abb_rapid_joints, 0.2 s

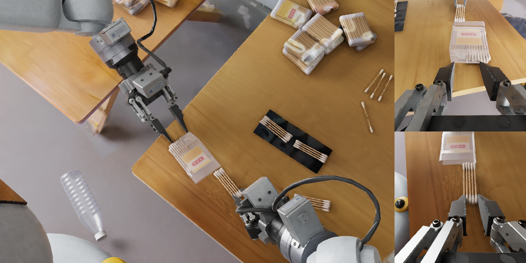R joints -47 31 -15 95 22 -9 -45, 383 -149 18, 17 69 -71, 97 -25 -1, 19. L joints 12 -51 58 -67 -40 -22 54, 408 26 8, -17 -86 -49, -98 19 0, 36. Camera 126 -257 974, 30 24 -92, 63 -77 0
T_ROB_R: MoveAbsJ [-47.1,31.4,-15.3,94.5,21.8,-9.1,-44.5], vmax, fine, tool0;
T_ROB_R: g_MoveTo 18.8;
T_ROB_L: MoveAbsJ [11.9,-50.9,58.0,-66.5,-39.7,-21.6,54.4], vmax, fine, tool0;
T_ROB_L: g_MoveTo 36.4;

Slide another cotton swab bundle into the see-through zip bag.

T_ROB_R: MoveAbsJ [-46.2,33.3,-16.0,94.7,20.8,-10.6,-44.2], vmax, fine, tool0;
T_ROB_R: g_MoveTo 13.2;
T_ROB_L: g_MoveTo 36.2;
